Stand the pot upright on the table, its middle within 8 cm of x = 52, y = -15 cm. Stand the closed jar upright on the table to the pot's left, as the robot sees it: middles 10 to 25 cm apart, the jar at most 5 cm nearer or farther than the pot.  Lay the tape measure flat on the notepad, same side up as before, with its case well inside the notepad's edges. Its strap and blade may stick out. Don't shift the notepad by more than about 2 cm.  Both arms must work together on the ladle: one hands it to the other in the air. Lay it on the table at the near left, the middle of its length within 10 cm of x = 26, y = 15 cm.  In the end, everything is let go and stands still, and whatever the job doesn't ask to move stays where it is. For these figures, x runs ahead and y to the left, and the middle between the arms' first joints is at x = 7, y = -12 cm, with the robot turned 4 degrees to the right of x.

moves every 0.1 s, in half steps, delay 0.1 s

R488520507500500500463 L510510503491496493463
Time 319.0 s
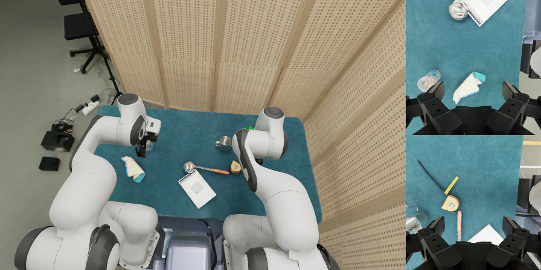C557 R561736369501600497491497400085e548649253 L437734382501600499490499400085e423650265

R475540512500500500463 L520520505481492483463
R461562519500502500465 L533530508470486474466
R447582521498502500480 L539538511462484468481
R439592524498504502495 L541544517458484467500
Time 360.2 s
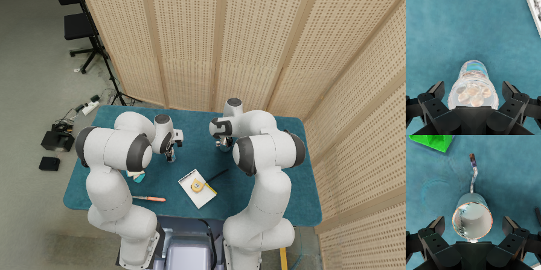C557 R539789427500600499510498401085e550655335 L456795408500600500515500401085e435647332

R500536506 L498392498
R501526508 L488378495
R501520508 L479378489
R503516508 L479406485
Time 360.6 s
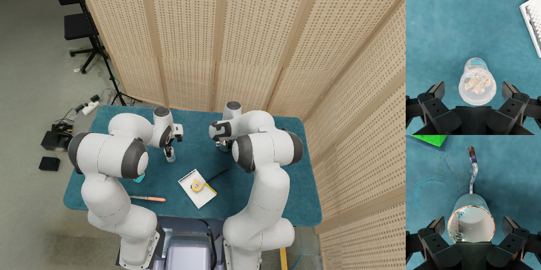C557 R539794427500600498511498401085e551657338 L455784410500600499516499401085e433645325

R503514508 L469424484
R503514508 L465442484
R503512508 L463452484
R503512508 L467460484
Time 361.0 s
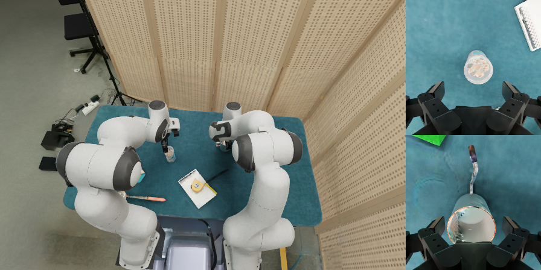C557 R539795427500600498511498401085e551658338 L451773410499600499517500401085e431642316

R503512508 L471464484502506498500
R503512508 L475468484502506498500
R502510506 L479472483502506498500
R502508504 L481474483502506498500
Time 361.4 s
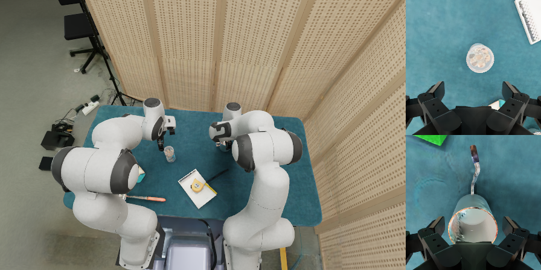C557 R539796427500600499511499401085e551658339 L447770410499600499517500401085e429642313

R500504502 L481476483
L481476483
L481476483
L487478483
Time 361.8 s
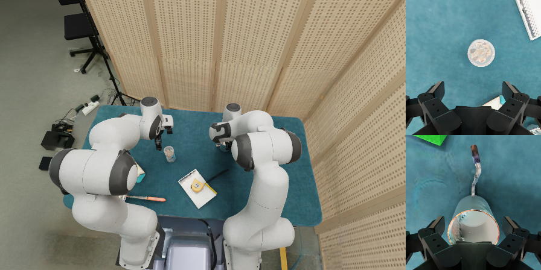C557 R539797427500600500511500401085e550659340 L444768410499600499517500401085e429642312

L493480482
L497482482
L499484482
L499488484
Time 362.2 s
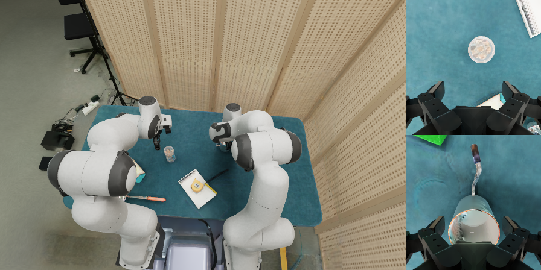C557 R539797428500600500510500401085e550659340 L443767410499600499516500401085e428641311

L499492484
L501498488
L501502492
L504502498
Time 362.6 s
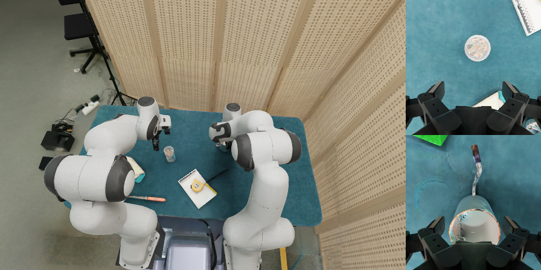C557 R539797428500600500510500401085e550659340 L442765408500600500514500401085e427641308

L504504504
L504502506
L504502506
L504502506
L504502506
L504502506
L504502506
L504502506
R500498498500500500460 L504502506
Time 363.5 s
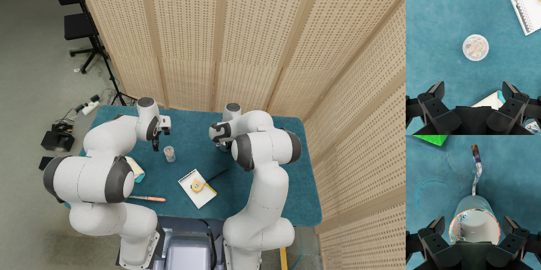C557 R539797428500600500510500401085e550659340 L442765407500600500514500401085e427641307

R500498498500500500460 L504502506
R500498498500500500460 L502502504
R500498498500500500460 L502504504
R500500498500500500460 L502504504
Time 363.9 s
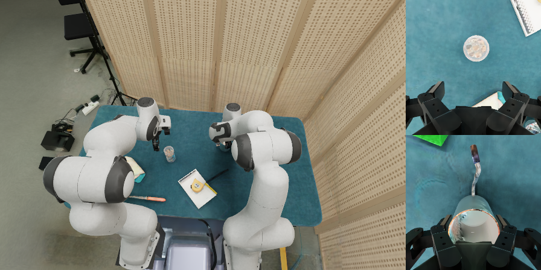C557 R539797428500600500510500401062e550658340 L443765408500600501515501401085e427641307

R500500498500500500460 L500504504
R500500498500500500460 L500504504
L500504504
L500502504
